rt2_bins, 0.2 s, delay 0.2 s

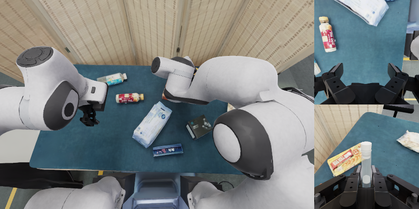R 615 -197 141, 28 -67 -69, -92 -39 1, 18. L 328 244 310, 0 -1 -100, -100 0 0, 85. Camera 135 -14 865, 39 3 -92, 5 -100 -2

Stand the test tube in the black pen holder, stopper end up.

0 128 128 128 129 128 128 106 128 128 128 128 128 128 0
